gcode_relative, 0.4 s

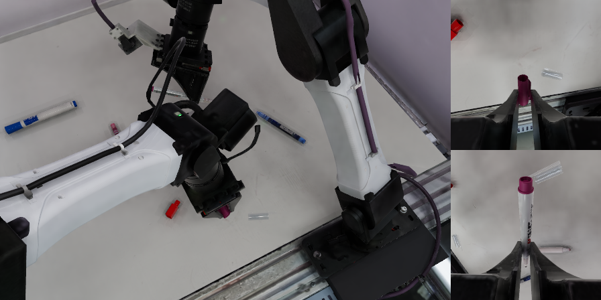R 356 -160 84, -18 42 -89, 86 -37 -35, 9. L 137 -111 67, 15 -19 -97, 0 -98 19, 13. Camera -110 6 718, 45 -23 -86, -46 -89 0

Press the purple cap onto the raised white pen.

T1 G91 G1 X-10.3 Y56.6 Z0.5 A3.1 B8.5 C-6.2 S0.0
T2 G91 G1 X-3.2 Y35.4 Z-4.4 A-7.2 B-0.5 C7.1 S0.0
